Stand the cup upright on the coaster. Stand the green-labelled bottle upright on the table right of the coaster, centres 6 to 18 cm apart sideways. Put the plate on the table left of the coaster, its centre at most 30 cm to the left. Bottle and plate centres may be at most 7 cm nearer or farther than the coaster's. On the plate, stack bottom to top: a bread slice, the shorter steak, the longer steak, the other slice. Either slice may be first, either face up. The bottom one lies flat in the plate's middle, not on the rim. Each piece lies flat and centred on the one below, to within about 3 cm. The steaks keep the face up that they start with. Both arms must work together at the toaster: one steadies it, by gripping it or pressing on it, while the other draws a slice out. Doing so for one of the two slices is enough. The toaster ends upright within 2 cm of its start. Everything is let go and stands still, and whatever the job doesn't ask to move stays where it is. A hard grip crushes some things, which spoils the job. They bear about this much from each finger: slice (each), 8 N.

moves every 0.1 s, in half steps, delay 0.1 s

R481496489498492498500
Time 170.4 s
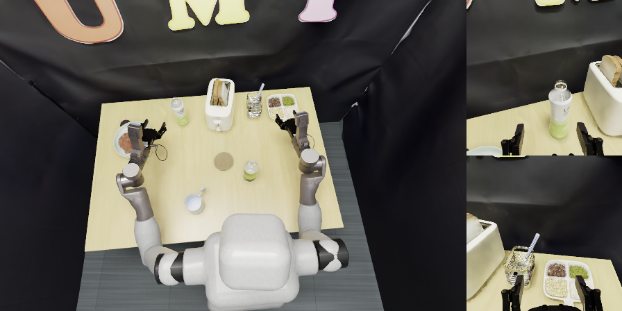C569 R553749396474528593596502526070e579775268 L413745382515523596599503484071e420769249

R461494478497486493500
R430484457494474487500
R408480442490464484500
R395480430491458480500
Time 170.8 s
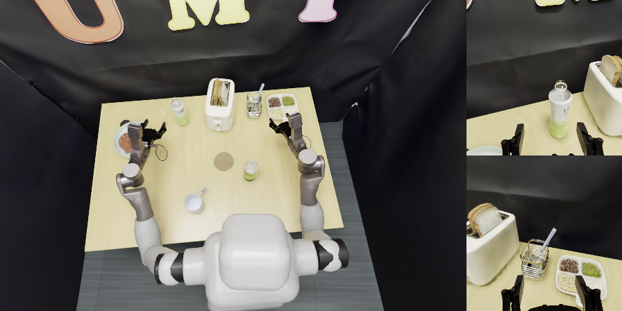C569 R538748387459536584589496545070e585772271 L413745382515523596599503484071e420769249

R392488423491456480500
R393498415491454480500
R400504410491454478500
R405514407491454478500
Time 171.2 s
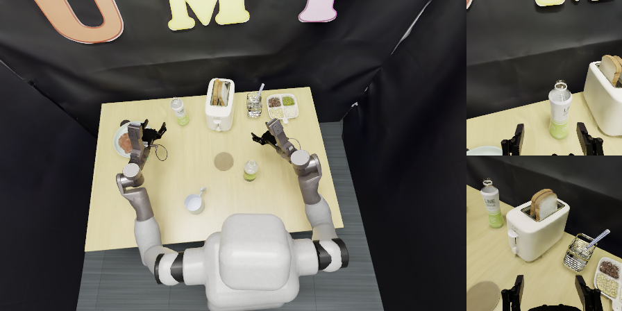C569 R519748371442547567572491569070e594766279 L413745382515523596599503484071e420769249

R411522406489456476500
R421530407492456474500e574408576
R421530405492454474500
R420534401491456478500
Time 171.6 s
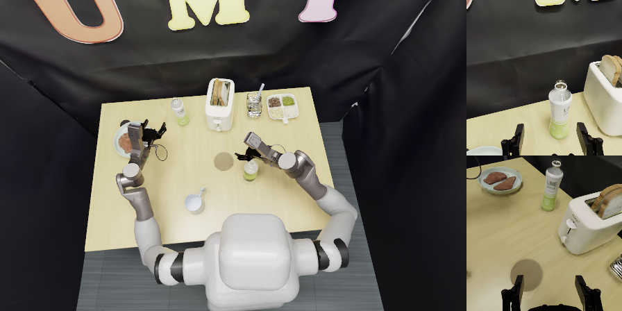C569 R499755348432562538541490591070e606751293 L413745382515523596599503484071e420769249

R423536404491458478500
R424542400491456480460
R426542402491456480460
R424544400491456480465
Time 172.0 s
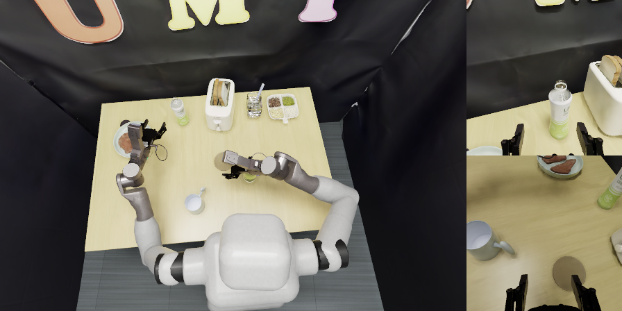C569 R486763330433572515514493599040e601743304 L413745382515523596599503484071e420769249

R424544400491456480484
R424544398491456480494e419444565
R424544400491456480500e408438561
R434540415492462483500
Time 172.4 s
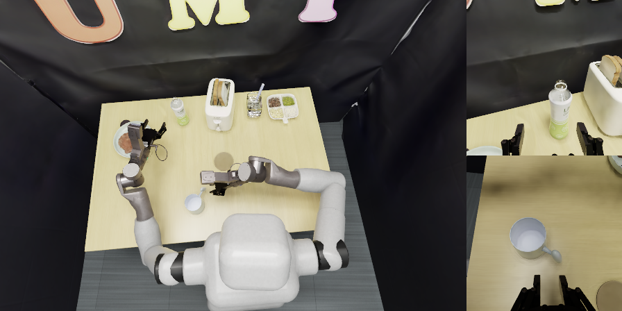C569 R471772309442581489483501598025e587735314 L413745382515523596599503484071e420769249

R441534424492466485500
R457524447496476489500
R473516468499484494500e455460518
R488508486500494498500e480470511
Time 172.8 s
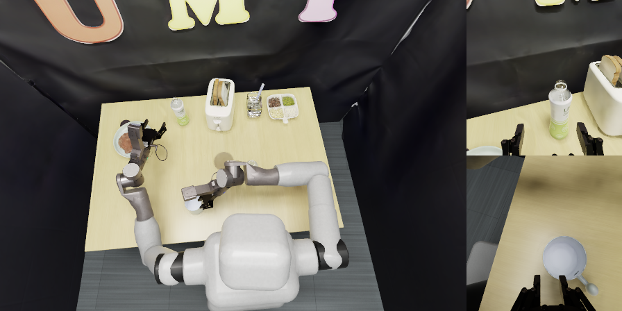C569 R462777297452584475465508593025e574728320 L413745382515523596599503484071e420769249

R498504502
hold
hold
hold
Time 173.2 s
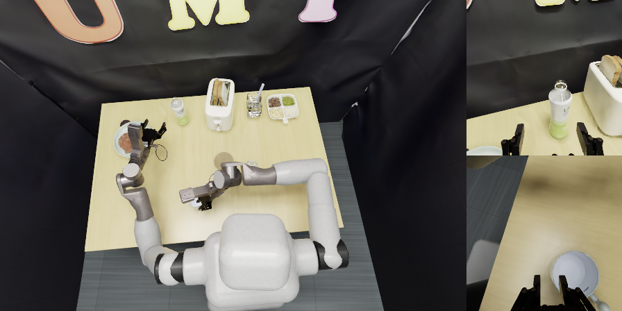C569 R461777297452584476465507593025e572725321 L413745382515523596599503484071e420769249

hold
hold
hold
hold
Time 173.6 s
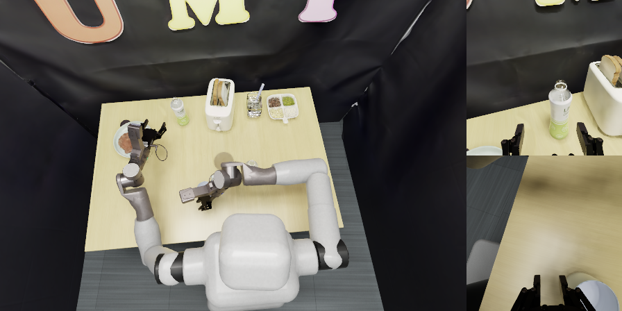C569 R461777297452584476465507593025e572725321 L413745382515523596599503484071e420769249

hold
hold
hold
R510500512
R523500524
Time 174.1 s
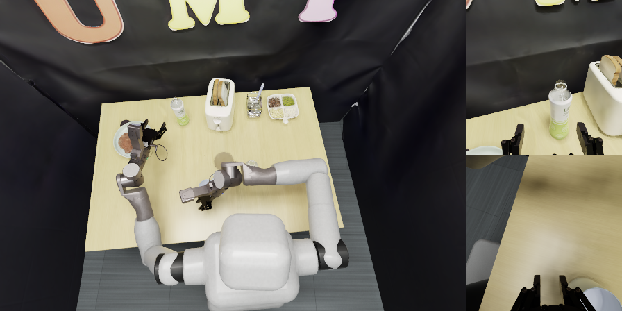C569 R462777298452584475465508593025e575724321 L413745382515523596599503484071e420769249

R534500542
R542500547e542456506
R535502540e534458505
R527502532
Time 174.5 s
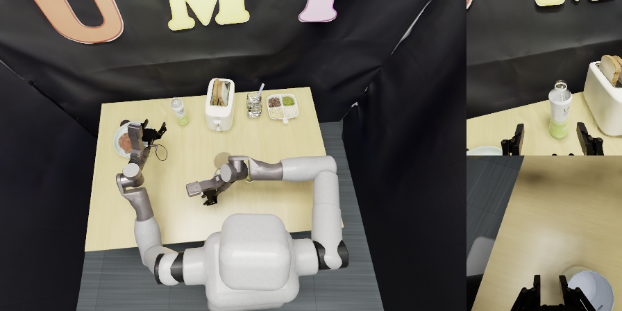C569 R469777305452584475465507593025e580719322 L413745382515523596599503484071e420769249

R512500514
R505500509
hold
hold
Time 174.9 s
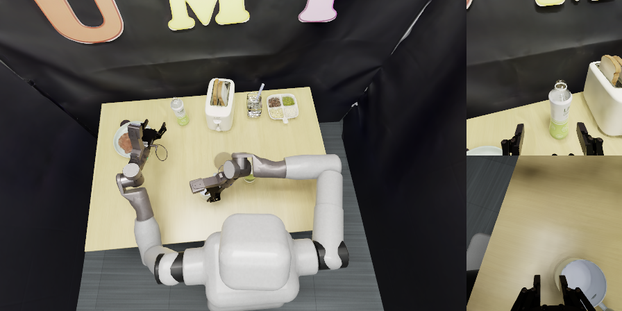C569 R470777306452584476465507593025e581717322 L413745382515523596599503484071e420769249

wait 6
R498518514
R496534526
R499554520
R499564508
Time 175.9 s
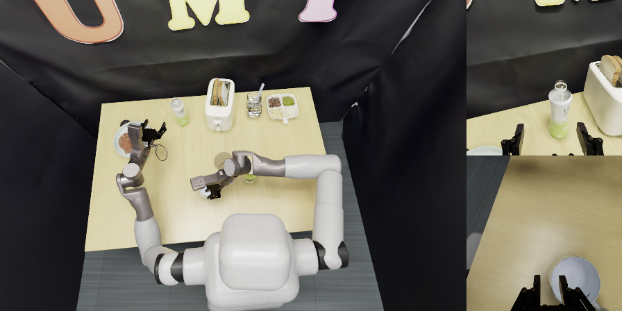C569 R469783310452584476465506594025e581718322 L413745382515523596599503484071e420769249

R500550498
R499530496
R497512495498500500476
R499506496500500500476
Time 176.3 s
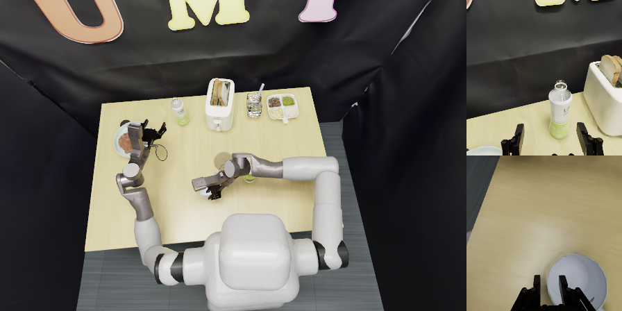C569 R470790311452585476465507594015e581721321 L413745382515523596599503484071e420769249

R499500496500500500486
R499500496500498500495
R499500496498498500495
R498500498500500500496
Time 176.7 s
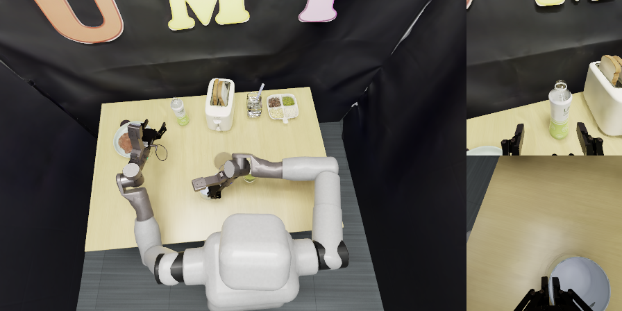C569 R470790311452584475465507593005e580721321 L413745382515523596599503484071e420769249

R498482498
R501462496
R498454502
R499458504
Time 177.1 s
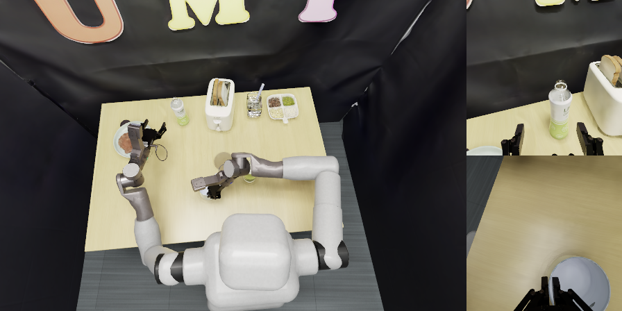C569 R469785310453585476465507593005e580720321 L413745382515523596599503484071e420769249

R500476502
R498490502
hold
hold
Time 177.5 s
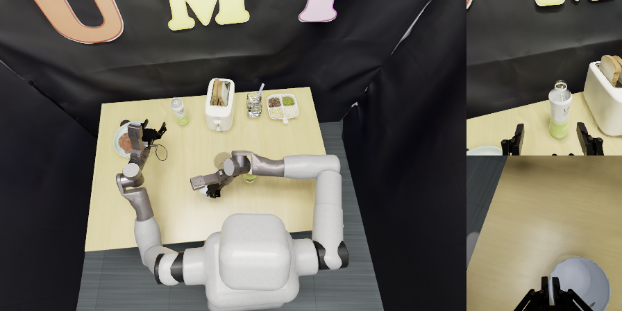C569 R469782310452585476465507593005e581718322 L413745382515523596599503484071e420769249

R507498519
R516498539
R529500577
R538502599
R547502620
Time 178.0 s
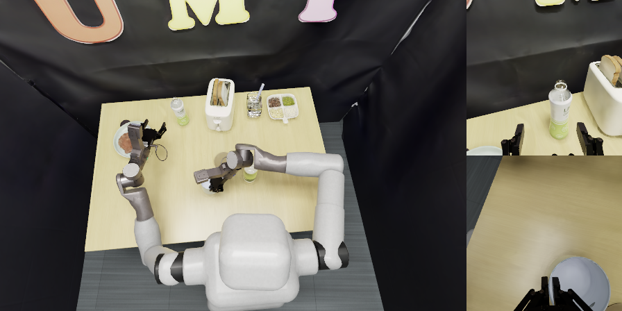C569 R474782321452584475464508593005e583715322 L413745382515523596599503484071e420769249

R552502627
R552504627
R549506621
R532524582e486514502
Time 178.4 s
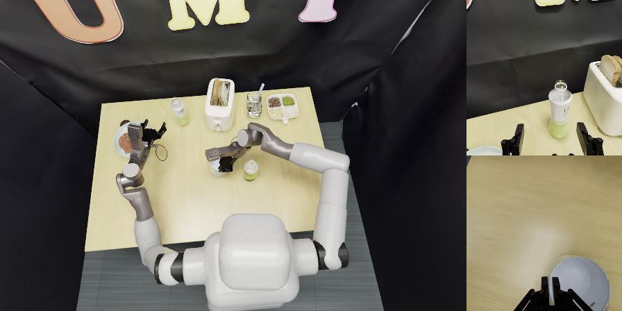C569 R484783344452584475464508593005e584712322 L413745382515523596599503484071e420769249

R515538547e484524500
R502534510
R500522502
R498508500500500500519
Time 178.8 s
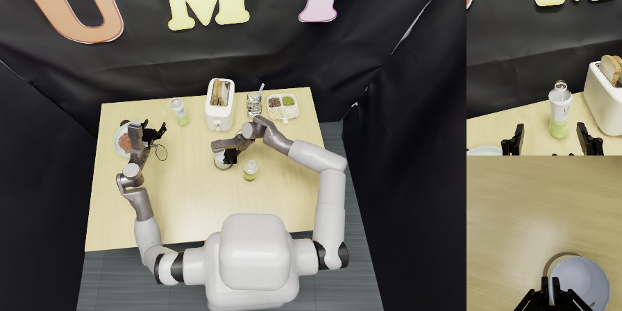C569 R486789350452585476465507594005e583714322 L413745382515523596599503484071e420769249

R500504500500498500519
R500502500500500500516
hold
hold
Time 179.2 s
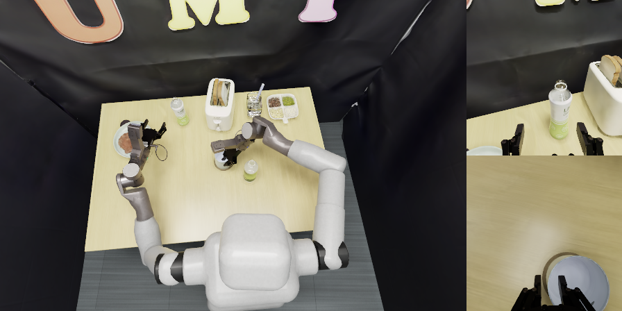C569 R486789350452585476465507594023e583715322 L413745382515523596599503484071e420768249

hold
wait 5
R500480500 L491518493495502507500
R500460500 L482538485488506514500
R501428520501506504500 L464572472478510525500
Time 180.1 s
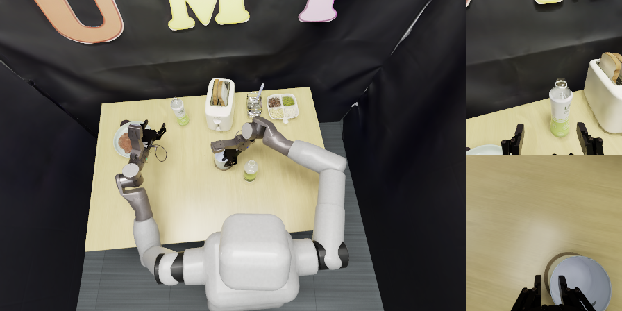C569 R486785350452584475466508594023e584713322 L411750380516529594598508481071e415765245

R505410535503512507500 L453594463473514532500
R511424572506528515500 L442612457468516540460
R514446597509540522500 L440618455465516541460
R522466608507546521500 L440620453465516541463
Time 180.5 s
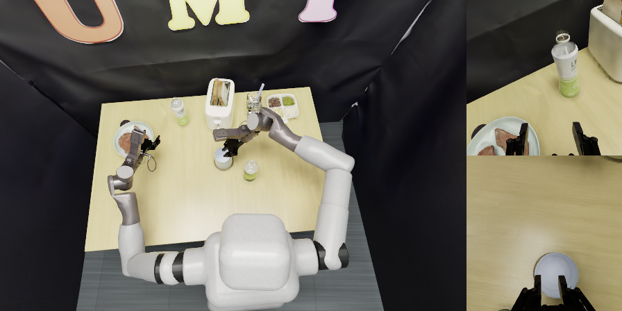C569 R487772362441580488483502598023e589710321 L401768373515550586591526468040e404757239

R521470604507544523500 L441618451464518541482
R520470606507544523477 L446608454466516537493
R524472607507544523477 L451594460473514532500
R522472607507546523487e512542488 L468568471481510521500
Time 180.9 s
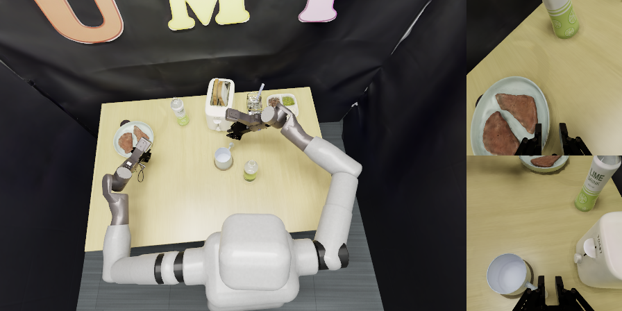C569 R491766384429569513514496599000e595715318 L390788365508570571578540452023e396748236

R523472605507546523500e504546488 L479546479486506514500
R519472602505544523500 L491520491493502507500
R521472604505544523500 L498506498
R516476593505540521500
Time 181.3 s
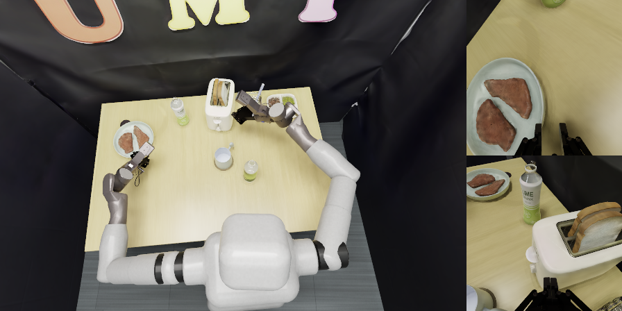C569 R496759406427556540546497589000e595722317 L388794362505574567574542447023e394745236

R512478581505534519500
R506484555504524515500
R503490537502516510500
R499496518501506504500
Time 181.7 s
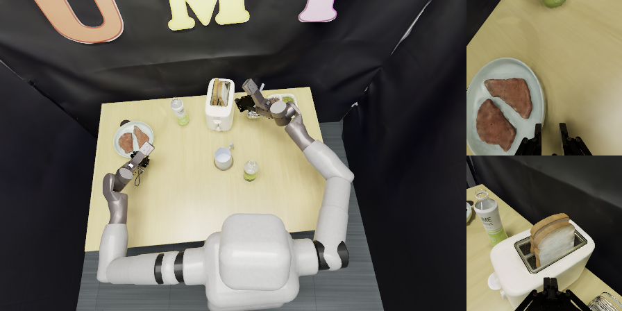C569 R498756418431547554562500579000e592726317 L388794362505574567574542447023e394745236

R499498506
hold
R500496502
R500496502
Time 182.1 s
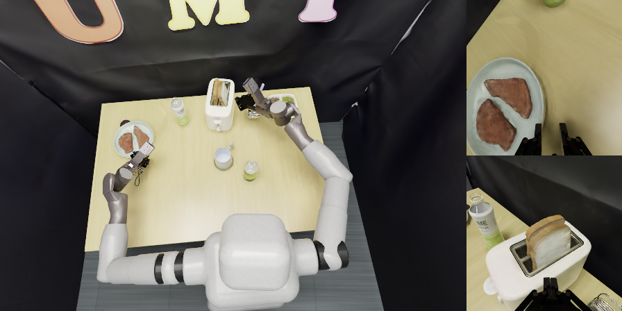C569 R498756418431547555562500578000e592726317 L388794362505574567574542447023e394745237

R498496502
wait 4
L499512522
L498522542
L502536555
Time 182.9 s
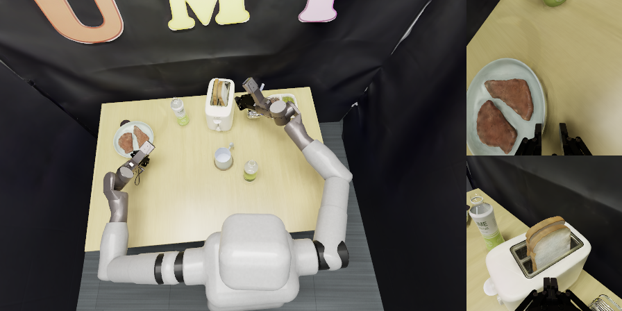C569 R498756419431547555562500579000e591726317 L387796366505575566574542447023e395746240

L504544557
L506534541
L503520523
L500506510502500500477
